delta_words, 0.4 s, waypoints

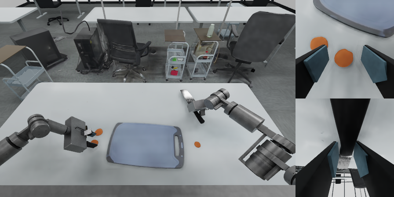R 291 679 551, -11 89 44, -97 0 -25, 26. L -289 687 349, 47 87 17, 34 0 -94, 58. Base. Camera 729, 0 73 69, 100 0 0

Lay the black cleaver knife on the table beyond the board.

R down 16 away 4 cw 1 close 6 L right 4 up 14 tipaway 2 cw 5 tipleft 1 open 1 B500500501
